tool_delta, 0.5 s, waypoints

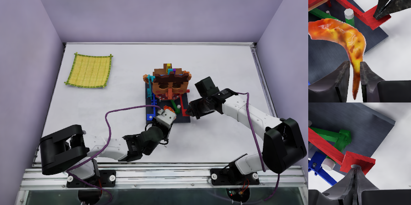R 168 866 438, -18 93 32, 32 36 -87, 0. L 73 836 372, 55 26 79, 82 -1 -57, 14. Camera 954, 1 87 49, 100 -1 0

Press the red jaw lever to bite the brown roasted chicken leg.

R500507509502500500500 L501501500500501500486
